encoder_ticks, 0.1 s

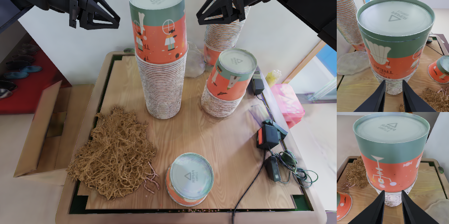R joints -72 29 62 -59 -82 67 47, 640 -65 402, -4 87 -50, 100 5 1, 25. L joints 71 -43 -64 64 84 -68 -43, 626 164 400, 6 -86 -50, -100 -7 0, 25. Torso joints 20. Base. Camera 220 24 609, 52 0 -85, 0 -100 0
1231,2375,2756,1378,1116,2813,2581,25,2856,1564,1316,2777,3004,1277,1558,25,20,0,0,2048

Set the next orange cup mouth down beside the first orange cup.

1231,2372,2761,1382,1116,2814,2581,25,2856,1567,1312,2775,3004,1276,1558,25,20,0,0,2048
